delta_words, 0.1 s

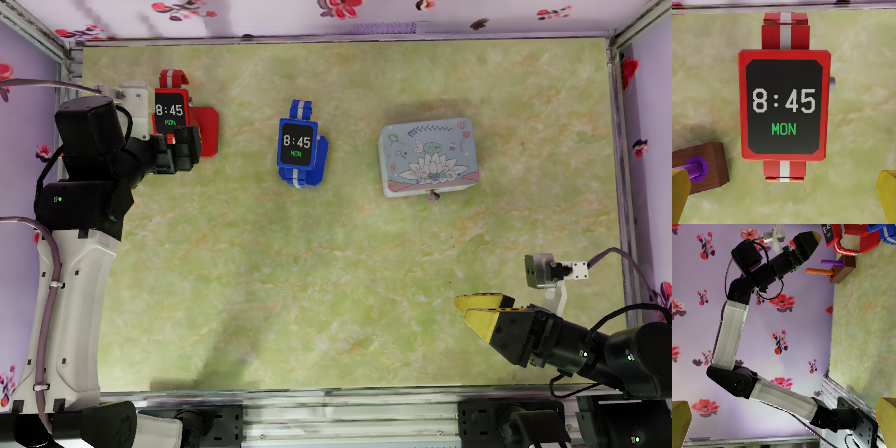R 163 537 -58, -93 13 34, 16 98 7, 93. L -289 677 211, 0 79 61, 100 0 -1, 92. Camera 862, 0 100 9, 100 0 0

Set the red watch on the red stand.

R right 0 tipaway 0 close 1 L right 11 up 31 near 34 tipaway 3 cw 1 open 1
